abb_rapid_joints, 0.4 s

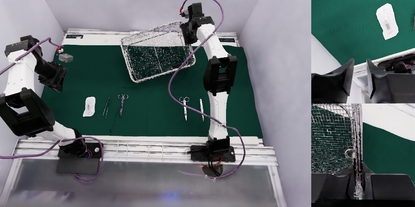R joints 11 134 130 -49 -2 -9, 561 -197 137, 58 14 -80, 33 -94 8, 9. L joints 22 86 79 -75 8 45, 240 406 163, 17 -8 -98, -40 -92 1, 28. Camera -185 -47 869, 45 1 -89, 3 -100 0
T_ROB_R: MoveAbsJ [11.1,134.1,130.3,-49.4,-1.6,-8.7], vmax, fine, tool0;
T_ROB_R: g_MoveTo 8.9;
T_ROB_L: MoveAbsJ [22.4,85.7,78.6,-75.3,7.9,45.1], vmax, fine, tool0;
T_ROB_L: g_MoveTo 27.7;

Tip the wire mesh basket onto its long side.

T_ROB_R: MoveAbsJ [10.9,131.9,128.8,-40.0,-5.0,-7.0], vmax, fine, tool0;
T_ROB_R: g_MoveTo 0.0;
